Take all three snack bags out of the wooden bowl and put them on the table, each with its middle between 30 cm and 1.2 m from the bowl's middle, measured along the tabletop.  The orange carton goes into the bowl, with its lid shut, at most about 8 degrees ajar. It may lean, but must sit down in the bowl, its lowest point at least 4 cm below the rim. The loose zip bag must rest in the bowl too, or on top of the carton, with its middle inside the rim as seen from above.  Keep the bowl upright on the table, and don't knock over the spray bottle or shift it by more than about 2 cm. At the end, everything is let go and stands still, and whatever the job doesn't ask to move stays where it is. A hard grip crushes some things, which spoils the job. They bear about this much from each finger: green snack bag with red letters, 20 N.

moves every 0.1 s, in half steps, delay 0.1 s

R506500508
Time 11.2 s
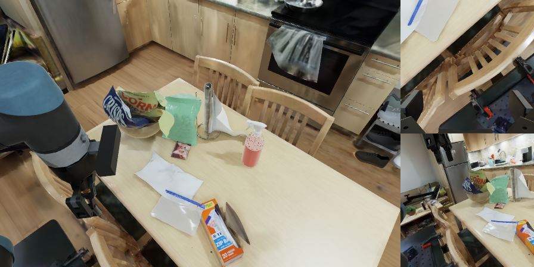C549 R445620311503600503510502401085

R520498532502504496500
R540498570507508492500
R555500612513512487500
R560506651517514486500
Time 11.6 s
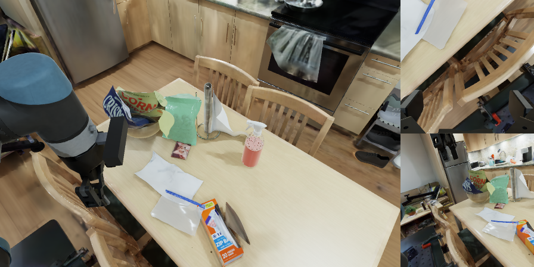C549 R450620319507600505507505400085

R556514688522516486500
R540522720526516487500
R516534744530516489500
R484544759533516494500
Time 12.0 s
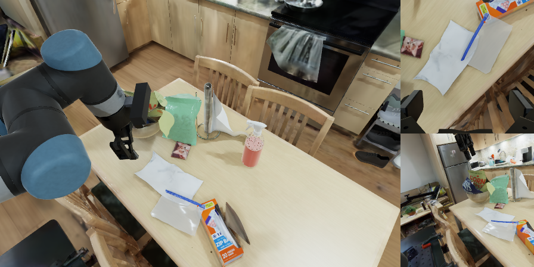C549 R460622354517597518498519402085

R451556762536516500500
R423564751537514504500
R401570730535512508500
R389570699530510509500
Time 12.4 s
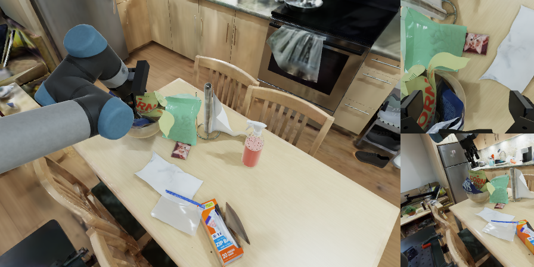C549 R451632401520590538489541409085

R391562659524508511500
R408552616519506511500
R439534568512504509500
R471518531505502503500
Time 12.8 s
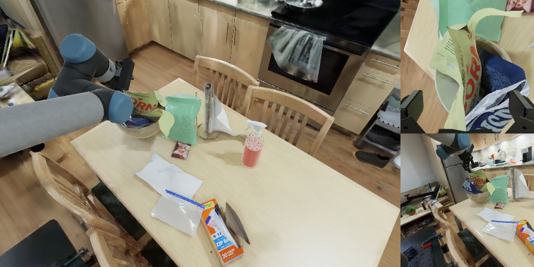C549 R433642428517585550482553417085

R491506507
R498504501
R499504498
R499504498
R499504498
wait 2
R502512506500498500460
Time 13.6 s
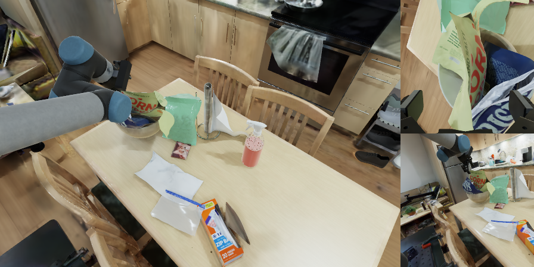C549 R431643431517584552481554418085

R506522511500498500460
R510530515500498500460
R511528517500500500467
R511524517500500500482
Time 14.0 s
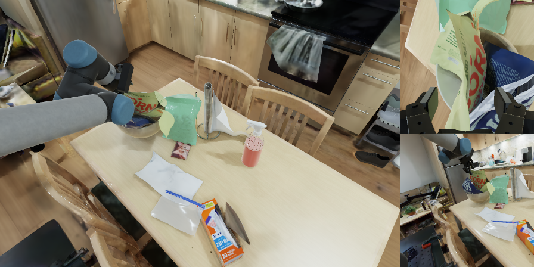C549 R432647433516584552481554418051

R512522516500500500494
R512524516
R514526517
R512526519502498499500
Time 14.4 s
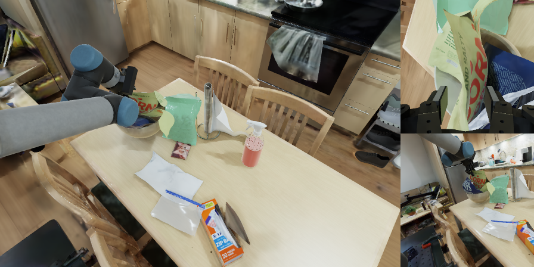C549 R433652435516584551481554418038

R512522516
R507514509
R505504503
R504498502500500500473
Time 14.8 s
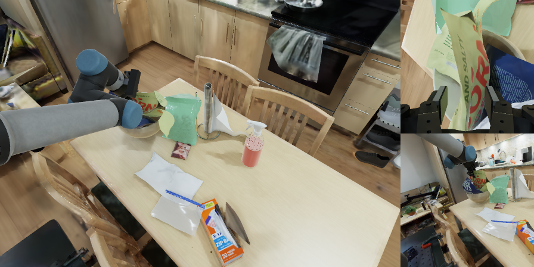C549 R434656438516584552483554418038

R504498502500500500473
R503498500500500500473
R502500499500500500487
hold
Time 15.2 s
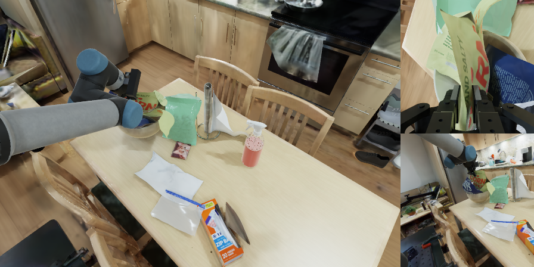C549 R435655438516584552483554418012

hold
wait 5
R500454500
R500408500
R500370500
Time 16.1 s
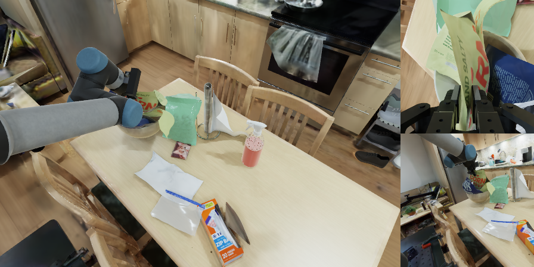C549 R435652438516584552482554418011

R501368502
R501366502500502497500
R501364502500506497500
R500364500500520490500
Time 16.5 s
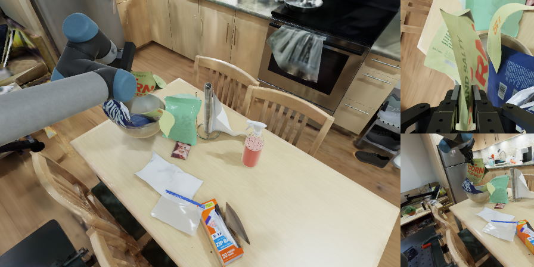C549 R435629438516584551482554418011

R500364500502532486500
R500366500501540482500
R500364500501540482500
R500364500500540480500
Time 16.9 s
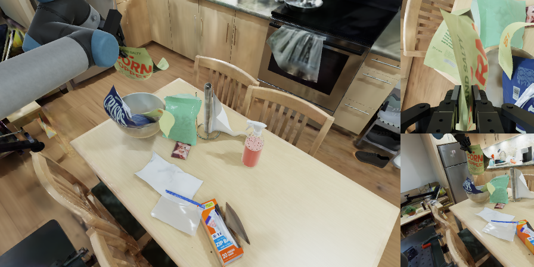C549 R436605438533582546471556422011

R499368498500540480500
R500372500499538483500
R500372500499538483500
R500372500499540483500
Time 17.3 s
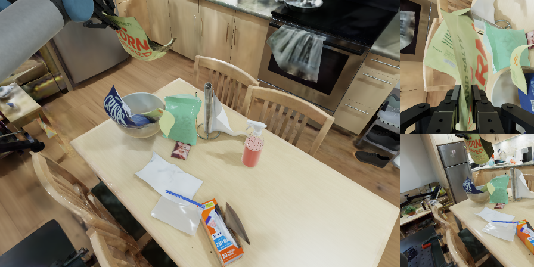C549 R436581437553577535459559430011

R499372498500540480500
R498420501500526487500
R497466502501510494500
R497502502
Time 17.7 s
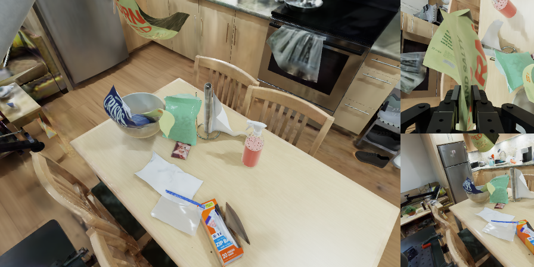C549 R437563437566572523452563439011

hold
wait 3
R512504503
R550522512502506499500
R608552522502512496500
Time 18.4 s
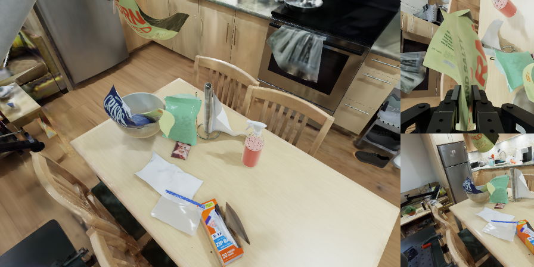C549 R438563438566572523452564440011

R672584528502518493500
R727612520501522492500
R772636500501528492500
R686598491501520494500
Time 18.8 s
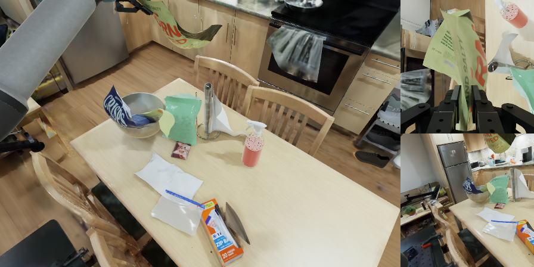C549 R469578442571568516448567447011

R706610471499522493500
R746636441500524490500
R719618442498522491500
R718626415498524491500
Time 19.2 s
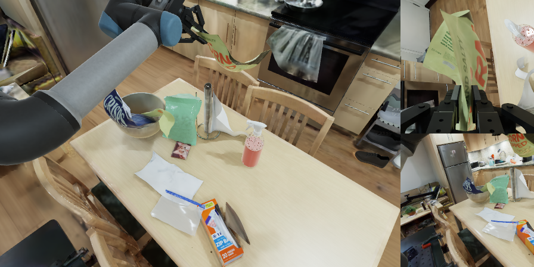C549 R511599435576564506444570455011

R743644378498528491500
R713630389499524493500
R696628367498524491500
R701642335497528490500
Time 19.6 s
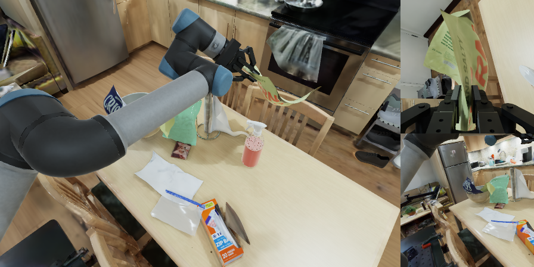C549 R549621417580560494442573464011

R676626349497524492500
R649616343496522495500
R639620327495522494500
R621606347498520494500
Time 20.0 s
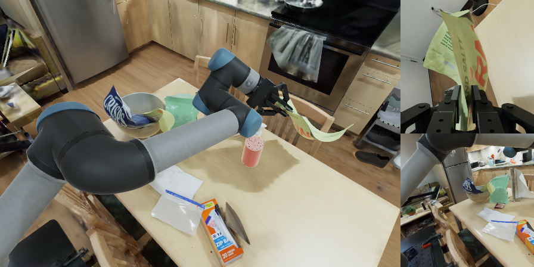C549 R579642390581556481441576471011

R591592360496518495500
R577586365498516497500
R584596345496520495500
R549562401498512497500
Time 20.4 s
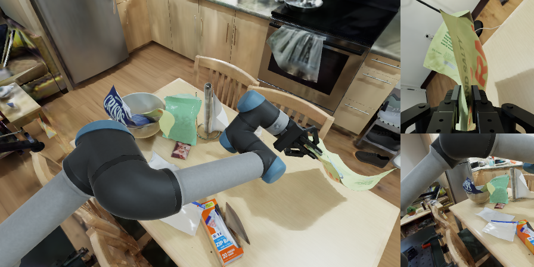C549 R598660362580552471441578477011

R520532454497506500500
R505514486
R499508496
R500506497
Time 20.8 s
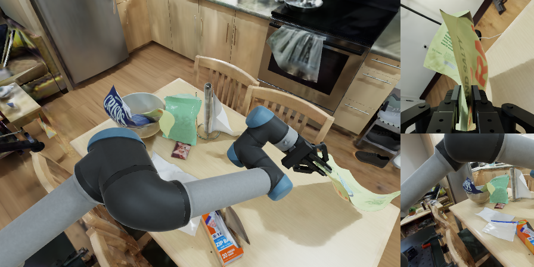C549 R603665353580551467441578479011

R500506497
R500504497
hold
hold
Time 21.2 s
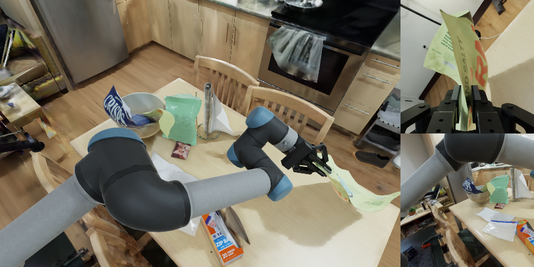C549 R603665353579551467441578479011

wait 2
R500512500
R500524500500500497500
R502532499
R496530501500500497540
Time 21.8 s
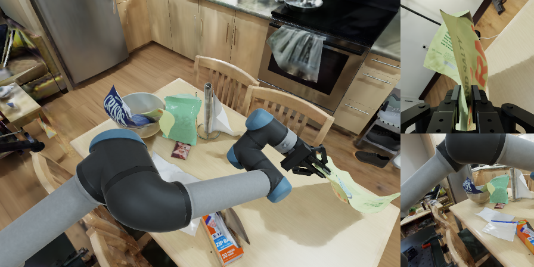C549 R603668353580551467442578479011

R488530504500500500540
R485530507500500500540
R483532508500500500532
R485532510500500500521
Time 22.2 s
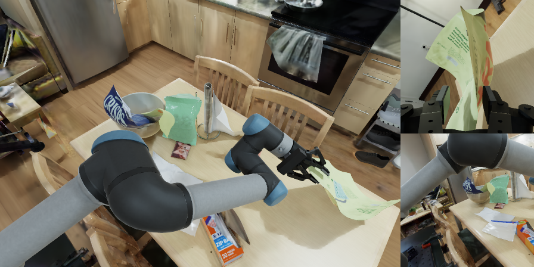C549 R601673353580550467442579479040

R483534511500500500510
R486526508
R486526508
R486528508
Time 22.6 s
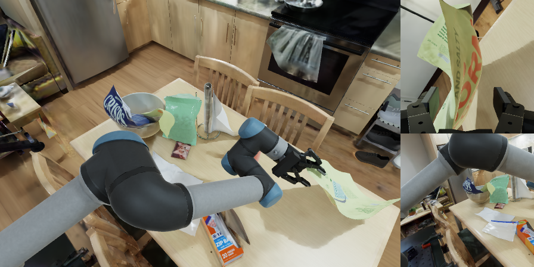C549 R599678354580550466442579479055

R483532511
R482534509
R482534509
R483534511
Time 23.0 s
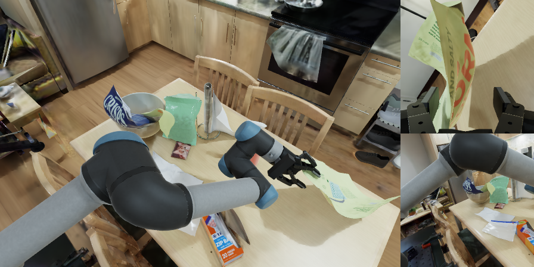C549 R596683355580550466442579479055

R486526508
R486526508
R483528508
R480532510
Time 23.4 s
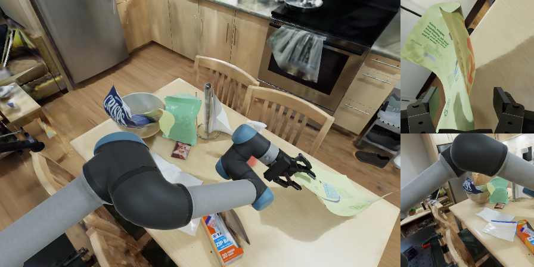C549 R594687356580550466442579479055

R480532510
R481532512
R481532512
R485524510
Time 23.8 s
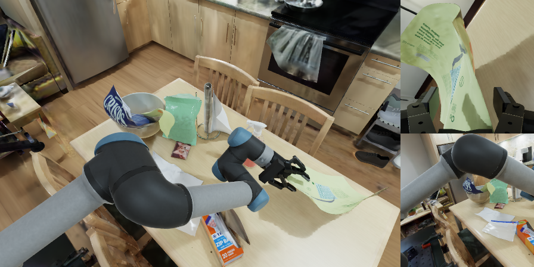C549 R591692357580550466442579479055

R480510510
R474496513
R468490515
R470484516
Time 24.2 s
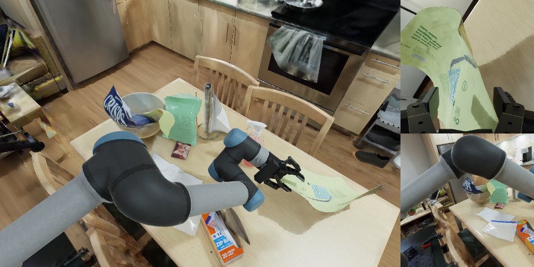C549 R588694359580550466442578479055

R470480516
R470478516
R479482512
R479442512502498499492
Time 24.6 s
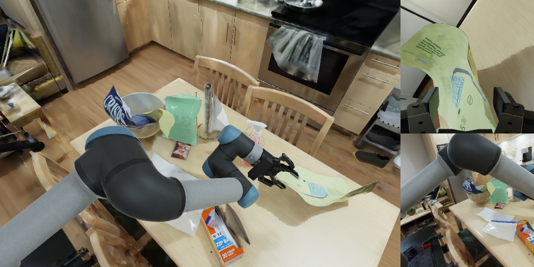C549 R583692360580550466442578479055

R475400510502498499492
R460370504498494501492
R455376497494488505500
R445384485486478508500
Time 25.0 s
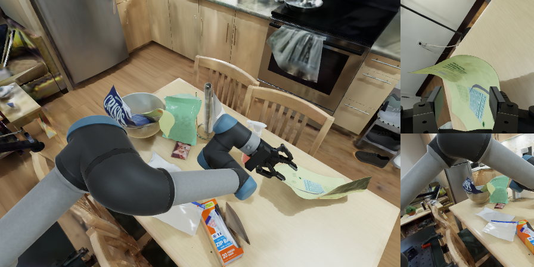C549 R578677361580550467442578477047

R440388478480470510500
R434392468479464512500
R434392465479464512500
R432394462479464512500
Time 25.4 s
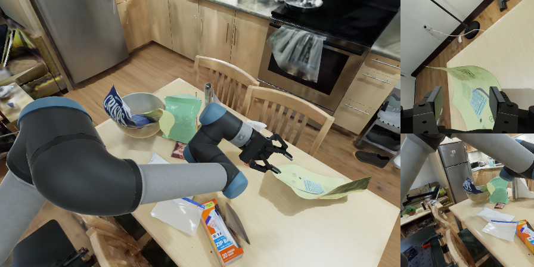C549 R567658356582553476442570457047

R432394462477466513500
R432394462477466513500
R434394461479466512500
R457432475488478507500
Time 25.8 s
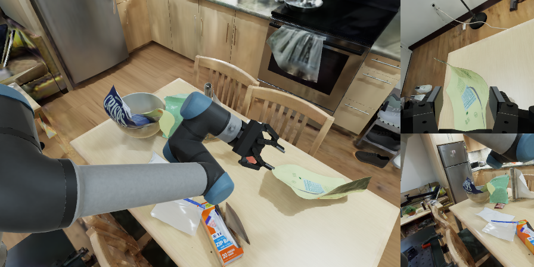C549 R554640349581557486449557436047

R481468489495490504500
R498496501
R498496501
R500494503
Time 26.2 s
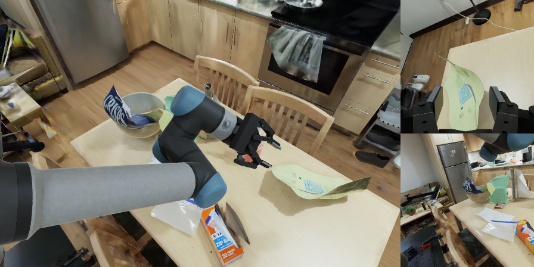C549 R551634346580558489452553430047

R500494503
R498496501
hold
hold
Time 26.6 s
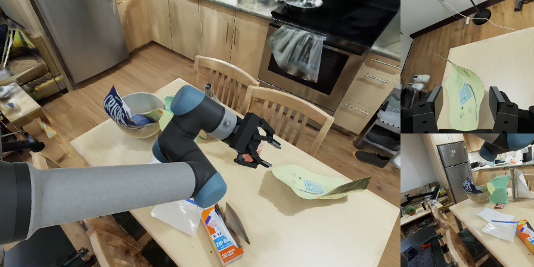C549 R551634347580558489452553430047

R497502510498496501500
R491510530492488506500
R478522563480476513500
R463538595470464521500
R445550624461452525500
R427560644455442530500
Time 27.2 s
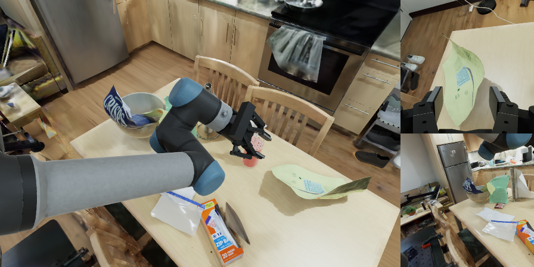C549 R546638359576564494461539417047

R407568657449434535500
R386572663444426536500
R365574662444420536500
R346574657444414536500
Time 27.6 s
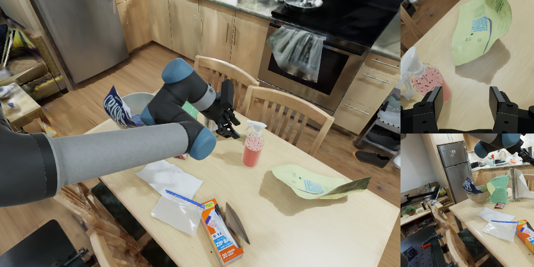C549 R528649386562579501496504400047

R333572644446414535500
R324566628449414535500
R322560610452416533500
R325554591455420533500
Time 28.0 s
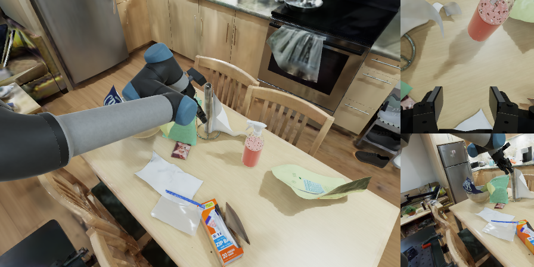C549 R498660411542591501550477416047

R334546574459426529500
R351538556467436526500
R376530539473448521500
R406524526480462516500
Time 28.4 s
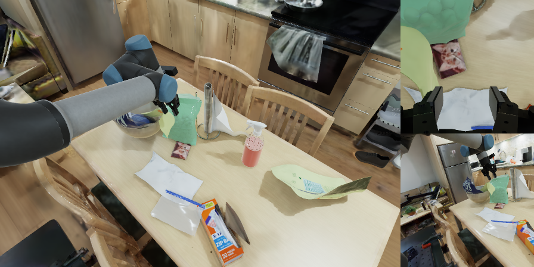C549 R469667424527596493584474453047

R441518516487476510500
R472512507494488505500
R492508503
R498508501
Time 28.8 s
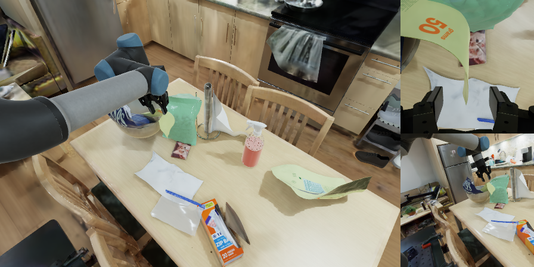C549 R459669426522597490592476468047

R498508501
R497508500
R497508500
R500506500
R500504500
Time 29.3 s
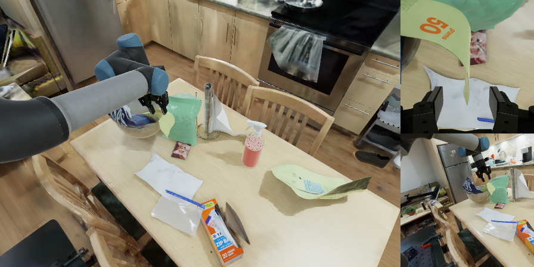C549 R459669427522597490592476468047

hold
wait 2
R503512498
R506524495502502499500
R508532494
